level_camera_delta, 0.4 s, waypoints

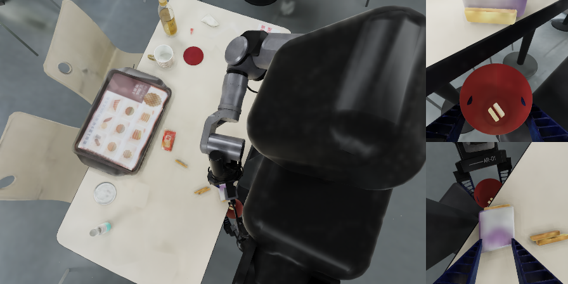R 47 894 -24, 11 87 -48, -98 0 -22, 47. L 86 1013 -122, -38 53 76, 89 0 45, 78. Camera 928, 0 99 16, 100 0 0

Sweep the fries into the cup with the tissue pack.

R511502469500500500489 L499499501500500501498
